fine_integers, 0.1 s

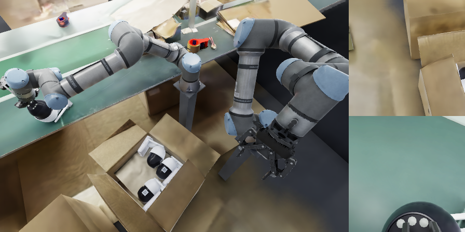R 846 -641 188, 20 -49 -85, -92 -39 0, 21. L 374 339 438, 51 3 -86, 1 -100 -3, 88. Camera 656 313 995, -35 -40 -85, -75 66 0
84552,-64101,18803,22983,-15267,6489,2139,37420,33919,43786,-29977,-22,-8260,8759

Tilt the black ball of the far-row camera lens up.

83448,-64515,18942,23001,-15274,6514,2217,37420,33919,43786,-29977,-22,-8260,8760
